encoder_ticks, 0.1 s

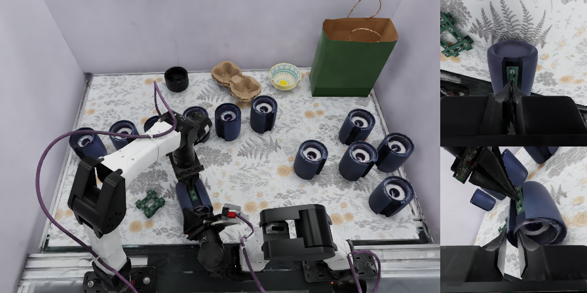R joints 89 118 42 68 73 55, 166 99 86, 97 26 -4, 15 -67 -73, 16. L joints -37 106 86 -71 -4 -55, 242 99 101, 3 6 -100, 31 -95 -5, 0. Camera -178 11 952, 54 -1 -84, -6 -100 -3
3057,3390,2522,2824,2882,2675,16,1623,3252,3025,1236,2004,1421,0

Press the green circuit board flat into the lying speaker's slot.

3057,3390,2522,2824,2882,2676,0,1623,3278,3011,1246,2003,1422,0
